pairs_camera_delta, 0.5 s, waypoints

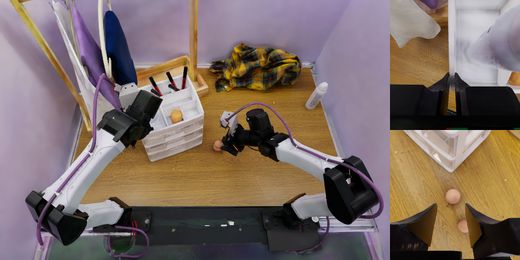R 116 43 965, -73 -4 68, 41 -82 39, 51. L -191 -12 830, -27 -23 94, 93 -33 19, 8. Camera 958, 0 -50 -87

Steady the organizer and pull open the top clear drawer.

R: position x=-108 y=+8 z=-77 rotation rx=+13.9 ry=-2.0 rz=+31.4 grip=+1 | L: position x=+1 y=+2 z=+2 rotation rx=-0.8 ry=+0.2 rz=+0.1 grip=-8
